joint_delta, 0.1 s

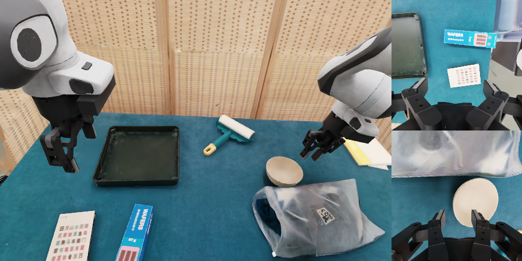R joints -9 25 -5 -111 24 124 91, 574 -333 116, -8 33 -94, -24 91 34, 42. L joints 0 -41 -1 -153 0 113 44, 335 252 319, 2 1 -100, -100 -1 -2, 85. Camera 8 16 670, 76 3 -65, 6 -100 3

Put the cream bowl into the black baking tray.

R501506501500504506502501
